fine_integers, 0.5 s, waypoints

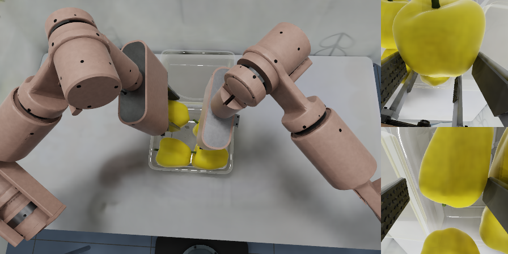R 487 -11 69, 14 17 -98, -98 14 -12, 75. L 488 63 125, 2 -25 -97, 100 10 0, 68. Camera 292 -22 711, 27 7 -96, 5 -100 -6
48685,-1082,6871,-19289,21953,428,7513,48808,6293,12508,19777,21772,-2589,6794

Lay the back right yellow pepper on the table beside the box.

48341,-974,6084,-19283,21978,439,7510,48704,6360,12308,19784,21698,-2665,6442
